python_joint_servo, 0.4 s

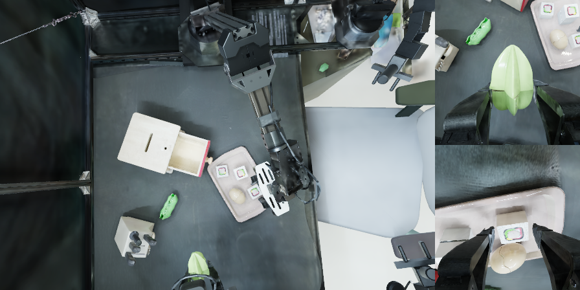R joints 18 43 -25 -12 69 -84, -127 61 30, 17 10 -98, -30 95 4, 43. L joints 11 -44 49 3 49 -5, 57 223 204, 14 -56 -82, -97 -24 0, 43. Camera -1 -1 810, -1 -12 -99, -100 7 0
right.servo_j([0.312, 0.751, -0.439, -0.216, 1.212, -1.470])
right.gripper.move(0.043)
left.servo_j([0.188, -0.760, 0.863, 0.059, 0.851, -0.093])
left.gripper.move(0.043)

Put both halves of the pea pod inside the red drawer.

right.servo_j([0.273, 0.661, -0.484, -0.194, 1.333, -1.591])
right.gripper.move(0.044)
left.gripper.move(0.032)
